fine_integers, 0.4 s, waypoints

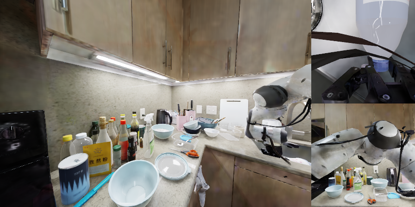R 313 -580 -110, -7 -15 -99, -90 43 0, 31. Camera 176 480 391, 89 -46 -7, -46 -89 0
31299,-57966,-11014,15976,-25311,1346,3117

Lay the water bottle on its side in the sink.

31252,-58117,-11538,16016,-25287,1293,20
